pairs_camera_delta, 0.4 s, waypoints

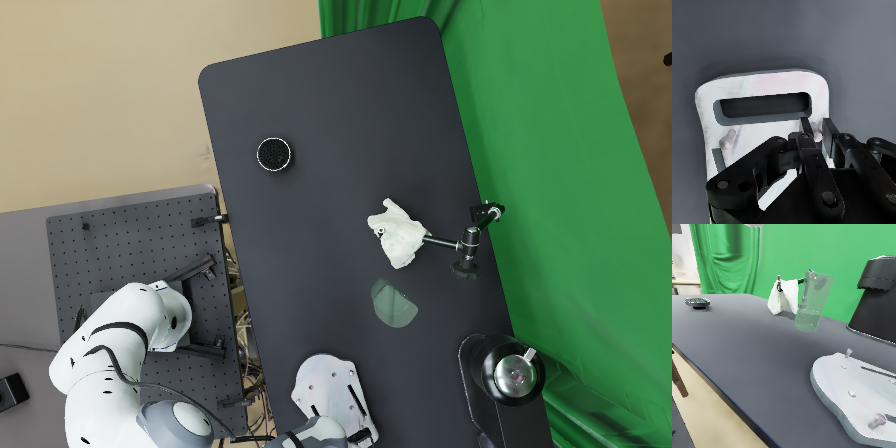R -1 582 1313, 1 3 100, -92 38 -1, 13. Camera 1379, 0 -4 -100

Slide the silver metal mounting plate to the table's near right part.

position x=-1 y=-1 z=+9 rotation rx=+0.0 ry=-0.5 rz=-0.5 grip=+50
